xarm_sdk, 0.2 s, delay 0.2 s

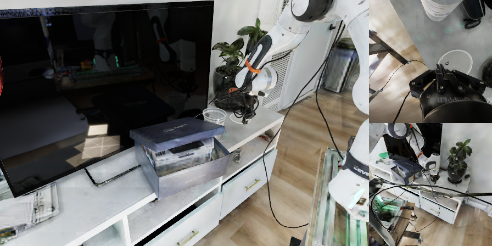R 449 -416 62, 1 0 -100, 71 -70 1, 7. Camera 179 699 707, 42 -75 -52, -86 -51 3
arm.set_servo_cartesian([448.7, -416.3, 62.4, 179.6, -0.6, 45.4])
arm.set_gripper_position(69)

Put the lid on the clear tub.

arm.set_servo_cartesian([448.0, -367.5, 160.1, 179.9, -0.1, 45.4])
arm.set_gripper_position(0)
